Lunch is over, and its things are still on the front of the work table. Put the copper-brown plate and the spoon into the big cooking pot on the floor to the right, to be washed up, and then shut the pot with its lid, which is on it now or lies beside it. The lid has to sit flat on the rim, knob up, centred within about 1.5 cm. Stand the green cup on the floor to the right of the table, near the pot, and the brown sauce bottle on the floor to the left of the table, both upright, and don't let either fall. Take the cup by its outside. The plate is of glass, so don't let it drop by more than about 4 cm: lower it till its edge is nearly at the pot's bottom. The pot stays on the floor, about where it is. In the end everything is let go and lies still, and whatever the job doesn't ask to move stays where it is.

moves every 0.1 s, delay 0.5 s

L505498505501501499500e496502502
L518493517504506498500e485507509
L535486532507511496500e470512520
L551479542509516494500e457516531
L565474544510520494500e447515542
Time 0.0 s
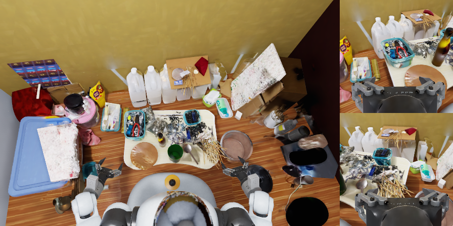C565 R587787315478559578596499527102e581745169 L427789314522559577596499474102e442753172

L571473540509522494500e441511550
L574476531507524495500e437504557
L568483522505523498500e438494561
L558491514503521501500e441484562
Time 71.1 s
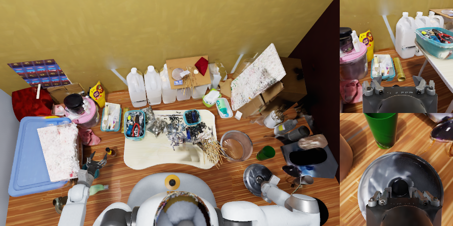C565 R670881297524591534582500443040e641727245 L395823333512550586599499487075e398741189

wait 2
R500485500
R500471500
R499455503
R496446504
R493448507
R490453509
R483468515500498501490
R482479521501497501490
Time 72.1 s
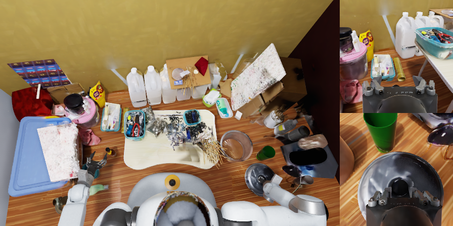C565 R671873297525591534582499442040e643719244 L395823333512550586599499487075e398741189

R477491527501496501490
R478496529500496501490
R475500532501495501490
R475500533501495501490
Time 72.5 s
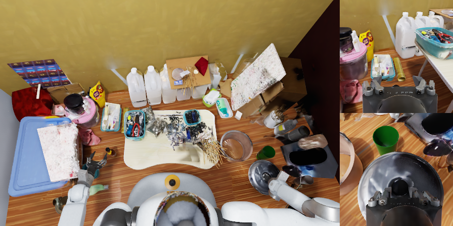C565 R670853300525591533582498443040e647703240 L395823333512550586599499487075e398741189

R475501532500496501490
R476500533501496501490
R476501533501496501490
R477501531501496501490
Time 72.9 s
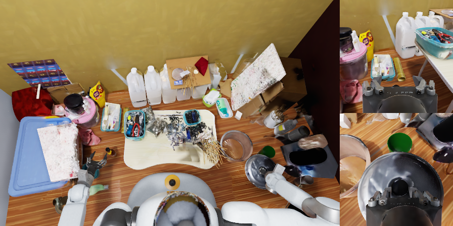C565 R662849309523591535585498447040e647702240 L395823333512550586599499487075e398741189

R477500533501495501490
R477500532500495500490
R477500533501496500490
R476500533501496501490
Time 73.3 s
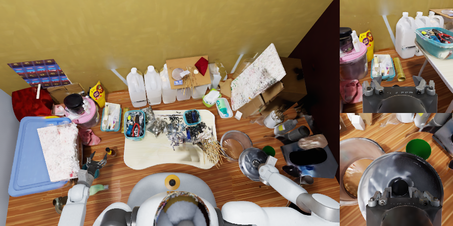C565 R653850321521591536588499453040e646708243 L395823333512550586599499487075e398741189

R478500531500496501490
R478500532501496501490
R479500531501496500490
R481501526500497500490
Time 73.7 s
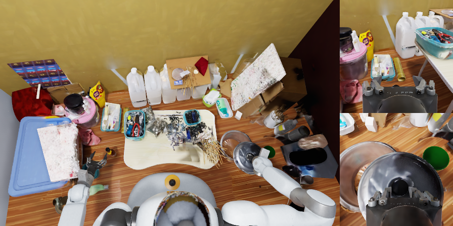C565 R646850331519591537591498458040e645713246 L395823333512550586599499487075e398741189

R486501520500498501490
R490505515501498501490
R492508511
R491509508500499500490
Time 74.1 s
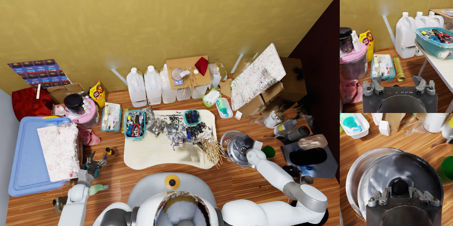C565 R636850345516591539593499464040e643720252 L395823333512550586599499487075e398741189

R493507506
R495506504
R496506502500499500490
R496507501
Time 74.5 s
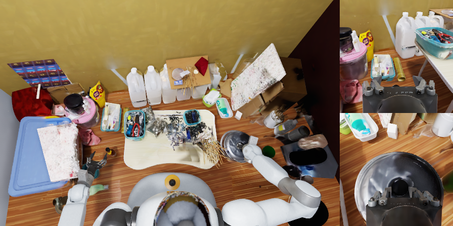C565 R632851352514591539594499467040e640725256 L395823333512550586599499487075e398741189

R496508500
R496508500
R496508499
R497506498
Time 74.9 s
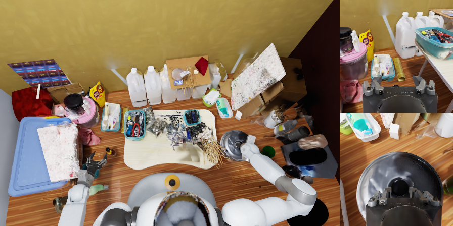C565 R630853354514591540595499467040e639727258 L395823333512550586599499487075e398741189

R497504498
R497502498
R497502499
R496502499
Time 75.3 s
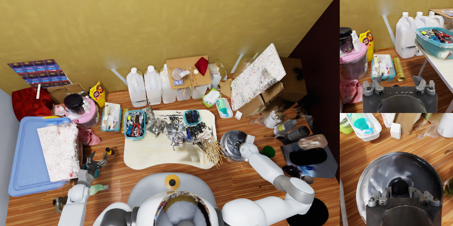C565 R630855355514590540595499468040e638729259 L395823333512550586599499487075e398741189

R497502498
R497502499
R498501499
hold
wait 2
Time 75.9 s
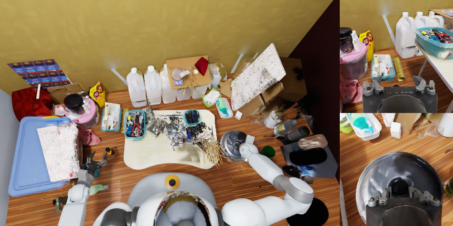C565 R630856355514591540595499468040e638729259 L395823333512550586599499487075e398741189

hold
R500500500500499500522
R500500500500499500522
R501500500499500500520
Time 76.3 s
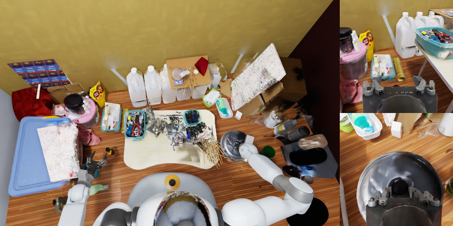C565 R629857355514591540595499468040e638729260 L395823333512550586599499487075e398741189

R501500499499500500507
hold
hold
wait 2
R499487496
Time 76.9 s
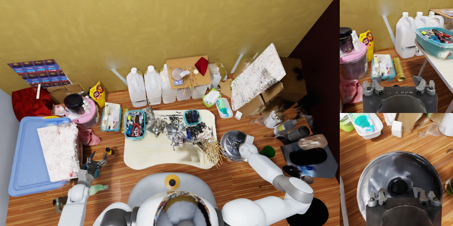C565 R629857355514591540595499469060e638729260 L395823333512550586599499487075e398741189

R497473492
R496456492
R494446493
R495442497
R495444499
R496463502
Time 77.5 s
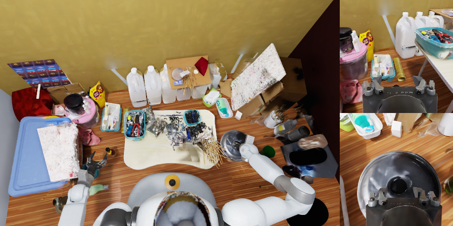C565 R629854353514591539595499469061e639727258 L395823333512550586599499487075e398741189

R498482503
R498495500
R500498501
R500499501
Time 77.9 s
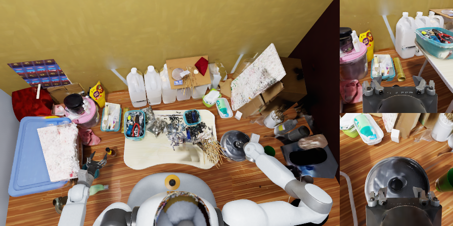C565 R628834349514591538595499468061e644715251 L395823333512550586599499487075e398741189

R500499501
R500499501
R500499501
hold
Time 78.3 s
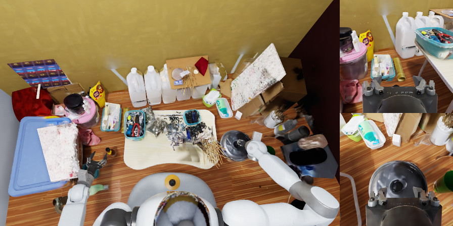C565 R627827349514591539595499469061e645711249 L395823333512550586599499487075e398741189

hold
hold
hold
hold
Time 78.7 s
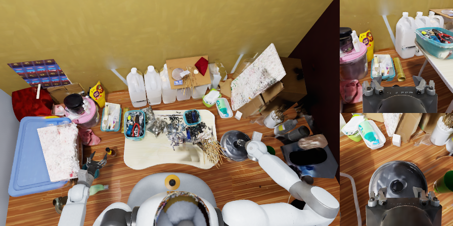C565 R627827350514591539595499469061e645711249 L395823333512550586599499487075e398741189

hold
hold
hold
hold
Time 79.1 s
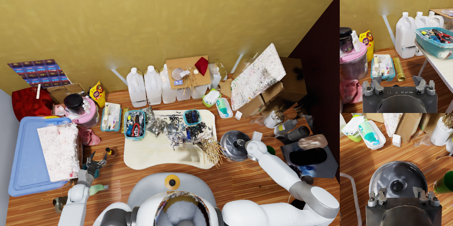C565 R627827350514591539595499469061e645711249 L395823333512550586599499487075e398741189

hold
hold
hold
hold
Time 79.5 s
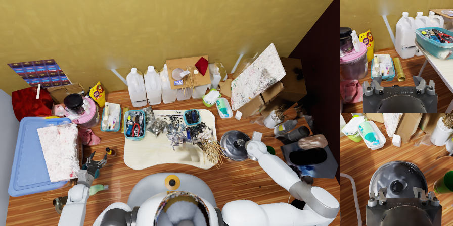C565 R627827350514591539595499469061e645711249 L395823333512550586599499487075e398741189

done
